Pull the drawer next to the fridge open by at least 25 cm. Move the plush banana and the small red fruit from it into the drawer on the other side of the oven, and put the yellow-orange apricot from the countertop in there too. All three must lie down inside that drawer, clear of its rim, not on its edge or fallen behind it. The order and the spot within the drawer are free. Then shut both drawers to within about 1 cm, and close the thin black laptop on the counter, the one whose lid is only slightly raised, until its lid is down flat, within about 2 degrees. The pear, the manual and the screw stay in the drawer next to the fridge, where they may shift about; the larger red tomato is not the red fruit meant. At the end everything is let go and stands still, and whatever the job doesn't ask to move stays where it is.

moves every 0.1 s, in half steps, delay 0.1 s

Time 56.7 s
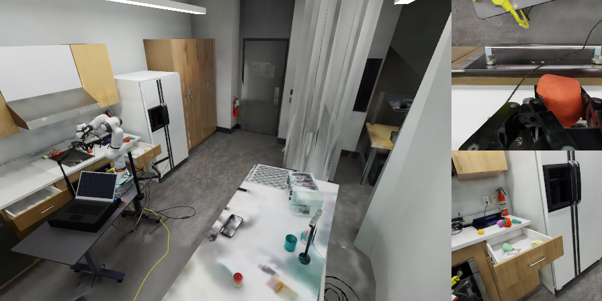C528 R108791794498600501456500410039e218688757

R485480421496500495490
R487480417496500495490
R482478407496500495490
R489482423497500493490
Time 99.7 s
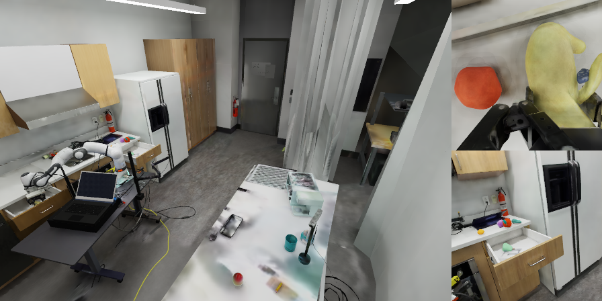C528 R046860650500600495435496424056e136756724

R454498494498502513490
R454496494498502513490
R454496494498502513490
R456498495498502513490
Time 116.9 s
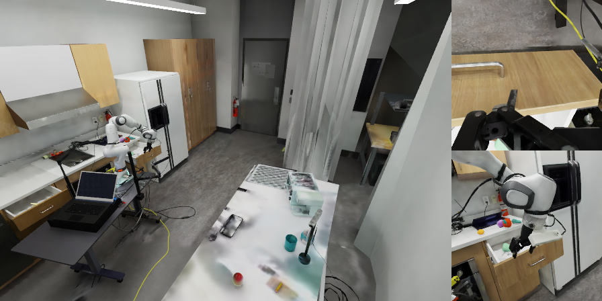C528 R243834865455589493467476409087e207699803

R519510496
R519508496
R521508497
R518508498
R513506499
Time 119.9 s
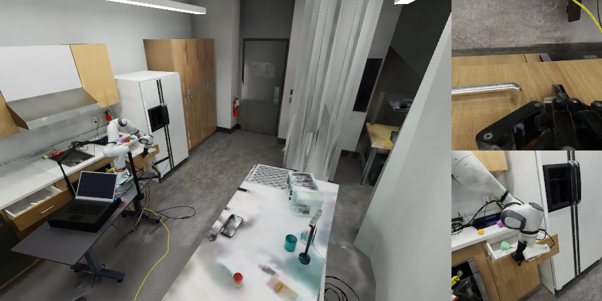C528 R223858876456590494466478409000e198712819

R401486545506506502500
R398484545506506502500
R397482547506506502500
R405482543506506502500
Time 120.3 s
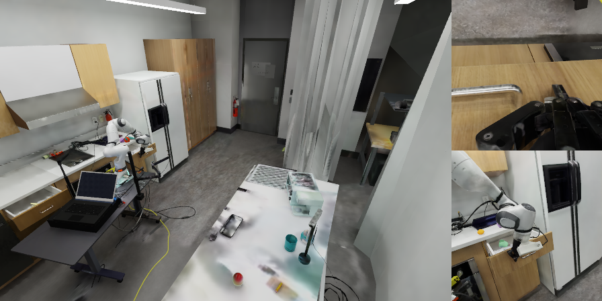C528 R211859882456590497466480408000e194712818

R402482543506506502500
R401482545506506502500
R406482544506506502500
R401484545506506502500
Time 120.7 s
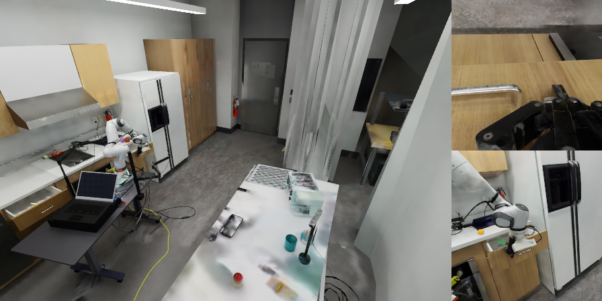C528 R199859888456590500465482408000e191712818

R399484548506506502500
R405486545504506501500
R403488546504504501500
R400490549504504501500
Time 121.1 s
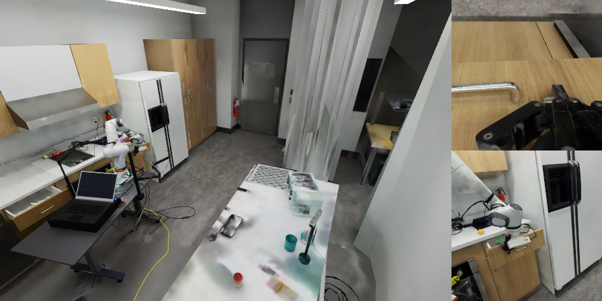C528 R187858894455589503464485408000e187713817

R407494547504504501500
R405494550506506502500
R402496550506506502500
R409496548504506501500
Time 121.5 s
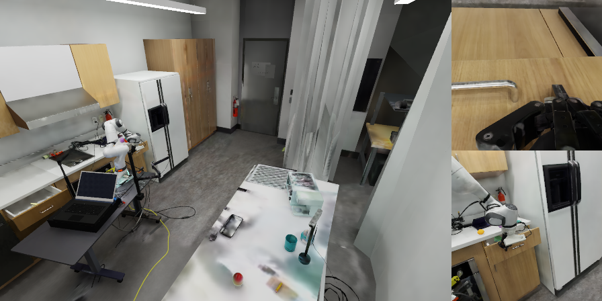C528 R175858899454589505463486408000e184714817

R406496548506506502500
R404496552509506501500
R405496550511506502500
R409496548511506502500
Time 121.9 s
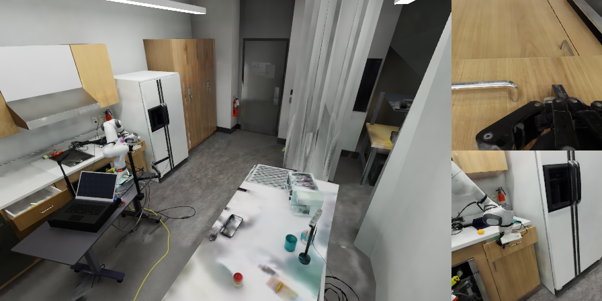C528 R164858905453588509462489408000e180717818

R419496543509506504500
R430496538509506504500
R451496527508506503500
R459496523506504502500
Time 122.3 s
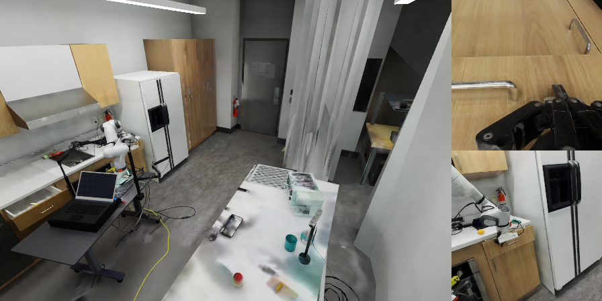C528 R154858910451586514460492409000e177719819

R464496522506502502500
R464496522508502503500
R463496523508502503500
R464496522508500503500
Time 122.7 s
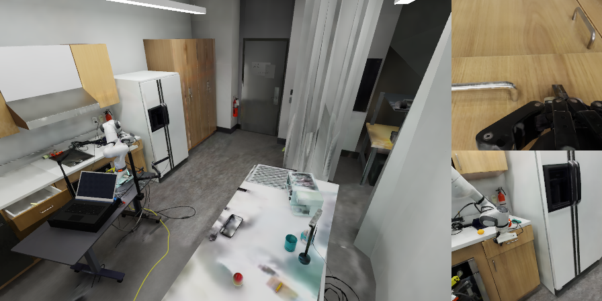C528 R150858911450585516458492409000e177720819

R464496522508500503500
R467496521508500503500
R467496521509500501500
R472496517509498501500
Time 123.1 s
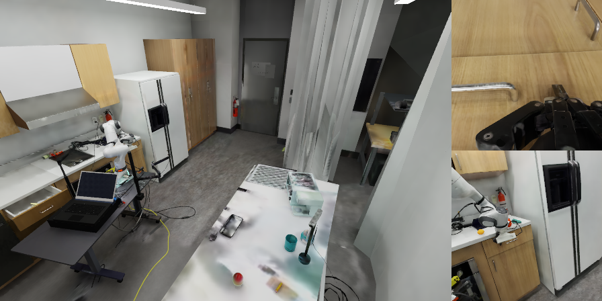C528 R147858913448584517457492410000e176721820

R477496516507498500500
R482496512507498500500
R485496512506498499500
R488496511506498499500
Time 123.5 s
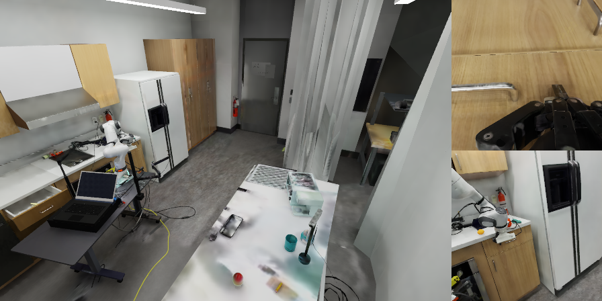C528 R145858914448583518457493410000e176722820

R488496511506498499500
R489496509
R492496509
R491496506
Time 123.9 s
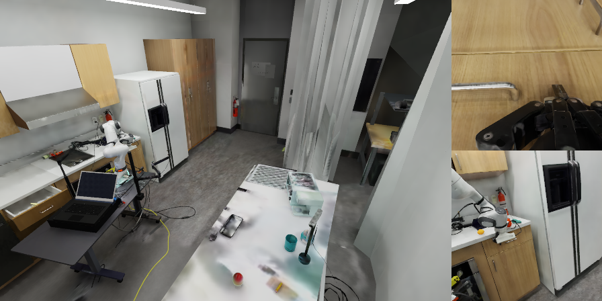C528 R145858914448583519458495409000e175722820

R491496506
R491496506
R491496506
R491496506
R491496506
R491496506
R491496506
R491496506
R519476493
R545456482
R570418470
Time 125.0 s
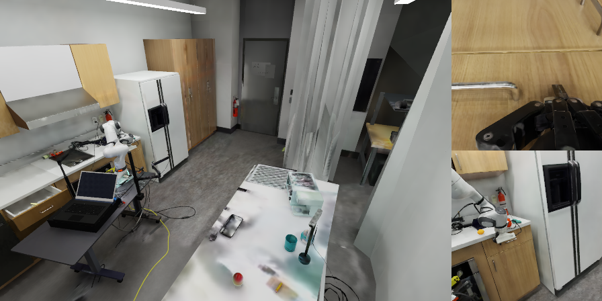C528 R145858915448583520458495409000e176721820

R590384454
R591358438498500499500
R566386433
R554380425492500502500
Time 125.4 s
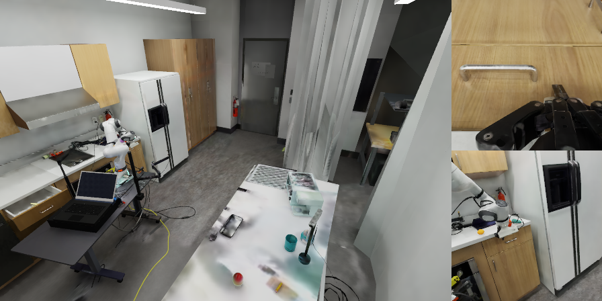C528 R155844917450583524457501410000e180713815

R534376427489502502500
R524362432488502500500
R481364452488504500500
R447374468488504500500
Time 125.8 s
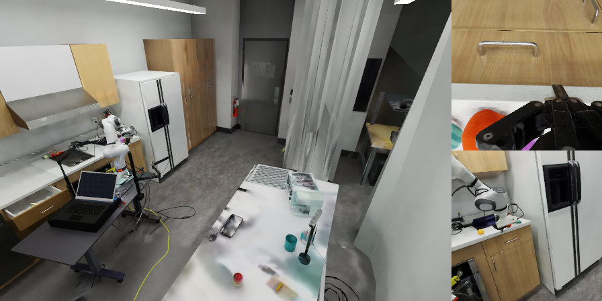C528 R159825915451583525457503410000e187703805

R429410477488504500500
R427444488488504500500
R433468499489504498500
R461488501489504495500
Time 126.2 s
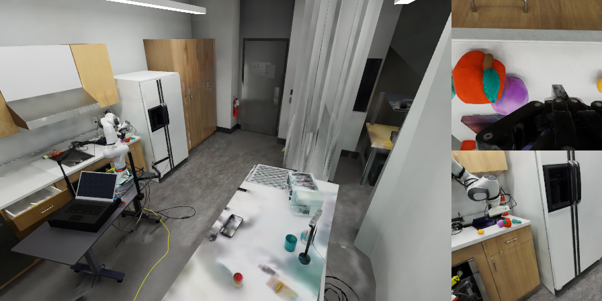C528 R146809916450583525457502410000e188698797

R463492509490504493500
R457494515490504493500
R445490521490504493500
R458496516490504493500
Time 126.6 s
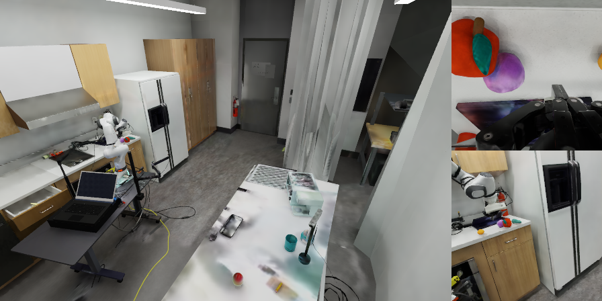C528 R136804919450583526457502410000e185699798

R456496516490504493500
R454496520490504493500
R446490524490504493500
R459496519490504493500
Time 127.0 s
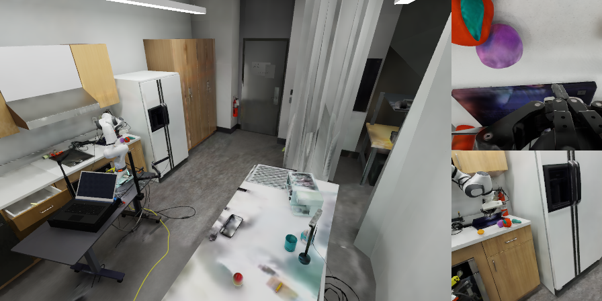C528 R126800923451583526456503410000e181702800

R457498522490504493500
R455500525490504493500
R446498531490506493500
R460502524491506492500
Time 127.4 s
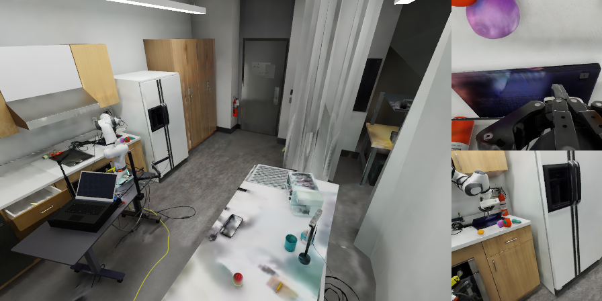C528 R115796927451583526456503410000e177705802

R456508526491506492500
R453510531489504491500
R444508537489504491500
R462512532492506490500
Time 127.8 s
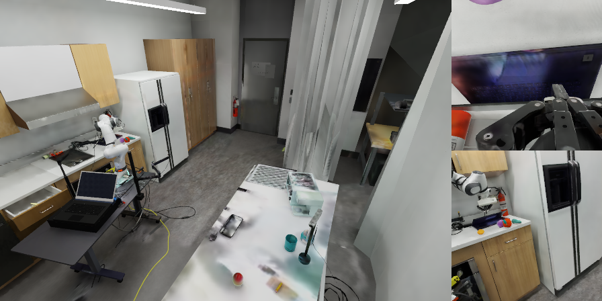C528 R105794931451583526456502410000e172710805

R457516536492506490500
R453520539492506490500
R444518545492506490500
R460520538492506490500
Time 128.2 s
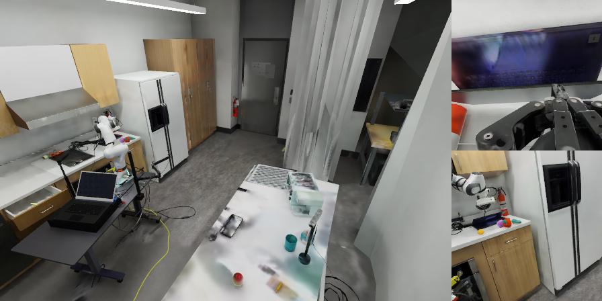C528 R094793935452584526455502410000e167717810

R458522542493506488500
R458524546493506488500
R449522552495506489500
R465522546494506491500
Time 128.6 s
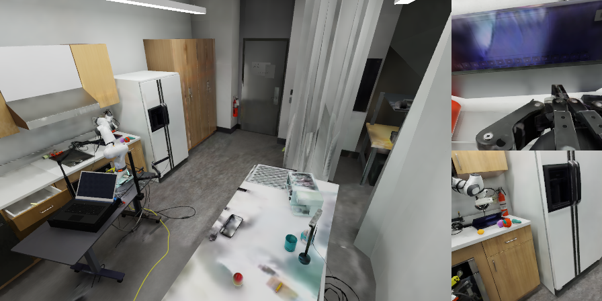C528 R083794939453584526455502410000e162726815

R477550542494508491500
R489574538495508489500
R501572532495508489500
R515570522497506491500
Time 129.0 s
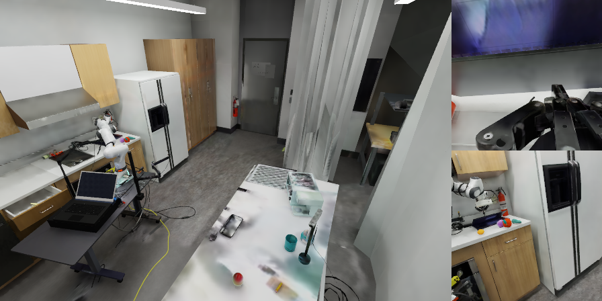C528 R076799944453585526455502411000e160738820

R526560515496506492500
R535554509497506493500
R538554508497506493500
R540564505497506493500
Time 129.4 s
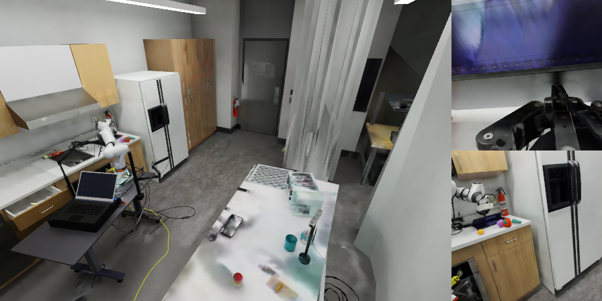C528 R075807945454585525454502411000e159744823

R542574501497504493500
R542568499498502492500
R540562498498502492500
R537554498497502493500
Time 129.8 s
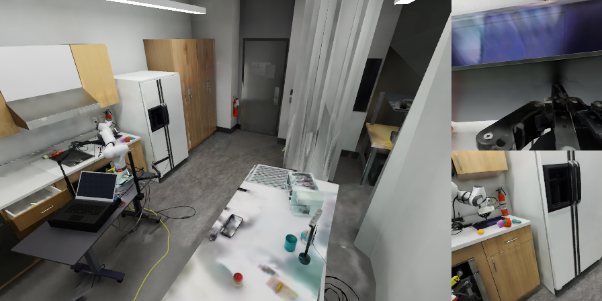C528 R076814945455585526453502412000e159745823

R534542499497502493500
R533540498497500493500
R532538499
R532536499
